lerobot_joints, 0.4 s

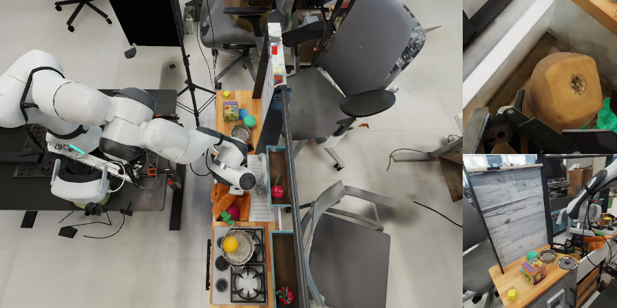R joints -18 82 12 -67 13 128 24, 606 -13 -54, -22 45 -87, 76 63 14, 89. Camera 632 -429 1096, -2 40 -92, 100 5 0
{"j1.pos": -18.5, "j2.pos": 82.4, "j3.pos": 11.8, "j4.pos": -67.0, "j5.pos": 12.8, "j6.pos": 128.5, "j7.pos": 24.1, "grip.pos": 100}

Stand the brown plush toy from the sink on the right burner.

{"j1.pos": -18.3, "j2.pos": 83.7, "j3.pos": 11.9, "j4.pos": -65.1, "j5.pos": 12.6, "j6.pos": 127.9, "j7.pos": 24.0, "grip.pos": 95}
